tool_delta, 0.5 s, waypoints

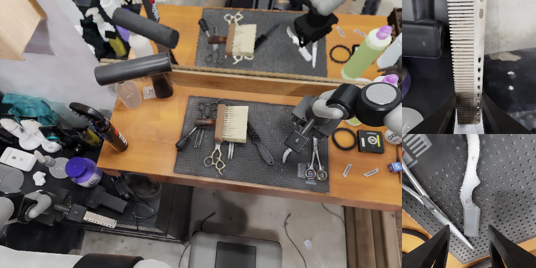R 239 677 295, 2 100 3, -75 0 66, 39. L -482 834 114, -4 100 -1, -28 -2 -96, 27. Camera 726, -6 92 39, 100 7 0

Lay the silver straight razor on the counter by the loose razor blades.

R500500500500500500501 L493494515501500501474
